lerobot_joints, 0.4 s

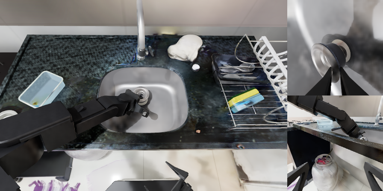R joints -3 37 78 -124 -11 -35 -2, 226 -2 -8, 71 70 1, 70 -71 0, 99. L joints 68 -27 -99 74 0 -24 -18, 559 78 -106, 54 -37 -76, -63 42 -65, 15. Camera 235 54 553, 46 -2 -89, -1 -100 1
{"right_j1.pos": -3.5, "right_j2.pos": 37.0, "right_j3.pos": 77.8, "right_j4.pos": -124.3, "right_j5.pos": -11.3, "right_j6.pos": -35.4, "right_j7.pos": -1.7, "right_grip.pos": 99, "left_j1.pos": 67.8, "left_j2.pos": -26.6, "left_j3.pos": -98.9, "left_j4.pos": 73.8, "left_j5.pos": 0.0, "left_j6.pos": -23.9, "left_j7.pos": -17.7, "left_grip.pos": 15}

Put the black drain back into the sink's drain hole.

{"right_j1.pos": -3.5, "right_j2.pos": 37.0, "right_j3.pos": 77.8, "right_j4.pos": -124.3, "right_j5.pos": -11.3, "right_j6.pos": -35.4, "right_j7.pos": -1.7, "right_grip.pos": 100, "left_j1.pos": 67.6, "left_j2.pos": -26.2, "left_j3.pos": -99.6, "left_j4.pos": 73.6, "left_j5.pos": 0.1, "left_j6.pos": -24.5, "left_j7.pos": -17.0, "left_grip.pos": 0}
